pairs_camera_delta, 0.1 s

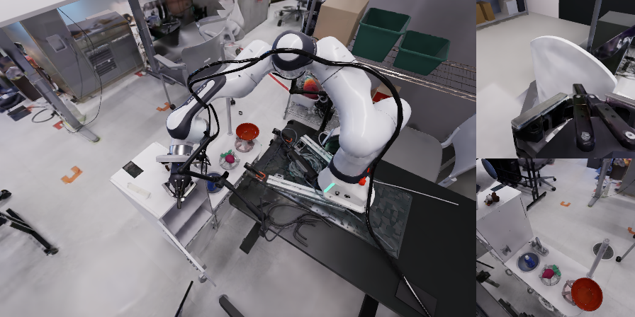R -214 171 804, 2 98 -18, -100 1 -2, 0. Camera 1172, 0 -58 -81

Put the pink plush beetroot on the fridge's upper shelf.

position x=+30 y=-45 z=+27 rotation rx=+7.0 ry=-9.0 rz=-1.5 grip=-1
